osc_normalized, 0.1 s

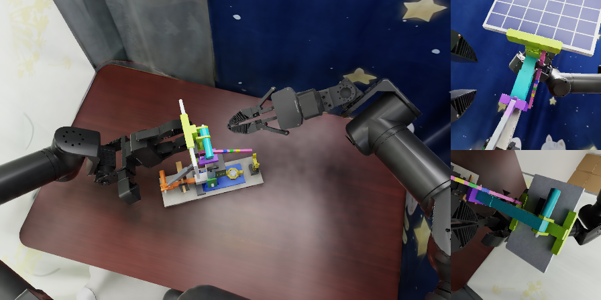R 462 78 280, -37 85 -37, 76 51 40, 0. L 451 177 219, 50 -82 29, -10 -38 -92, 34. Camera 148 14 969, 35 9 -93, 26 -97 0

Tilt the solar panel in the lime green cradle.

[-0.017, 0.118, 0.014, 0.016, -0.105, 0.013, 1.00, 0.000, 0.000, 0.000, 0.000, 0.000, 0.000, 0.27]
